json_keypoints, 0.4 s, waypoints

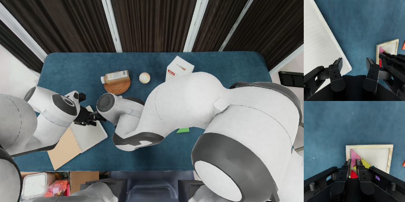R 345 124 30, 4 -13 -99, 34 -93 14, 11. L 342 276 75, -1 -44 -90, 21 -88 43, 54. Camera 123 11 856, 40 0 -92, 2 -100 0
{"right": {"points": [340.1, 140.3, 149.0, 340.0, 138.7, 28.0, 350.6, 109.6, 32.4]}, "left": {"points": [343.4, 328.0, 183.3, 349.8, 243.2, 91.0, 334.5, 308.2, 59.6]}}

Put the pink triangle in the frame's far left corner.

{"right": {"points": [339.4, 138.6, 158.0, 339.7, 137.1, 37.0, 350.1, 108.0, 41.4]}, "left": {"points": [343.4, 328.7, 182.8, 350.0, 243.5, 90.8, 334.6, 308.6, 59.2]}}
